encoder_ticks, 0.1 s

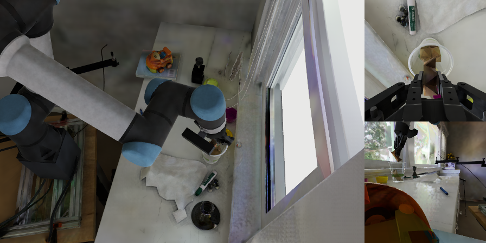R joints -198 -70 98 -122 -76 106, 639 -4 165, 15 22 -96, -83 56 0, 21. Camera 567 -425 933, -4 52 -85, 100 8 0
-206,1247,3166,656,1188,3258,21

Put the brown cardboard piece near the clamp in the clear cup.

-204,1269,3188,617,1186,3260,34
